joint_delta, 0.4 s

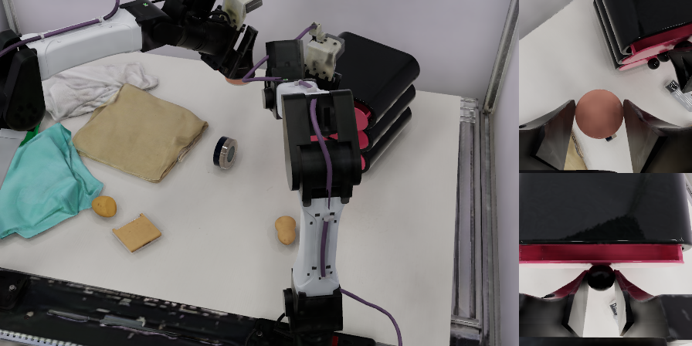R joints 19 94 63 -6 37 23, 438 -246 157, 80 -35 -49, -39 -92 2, 30. L joints -40 124 119 -29 -1 0, 459 -82 222, 63 -54 -56, -65 -76 0, 55. Camera -659 -363 1048, 70 15 -70, 21 -98 0

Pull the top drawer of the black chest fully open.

R617420436424588599484 L500500500500500500485
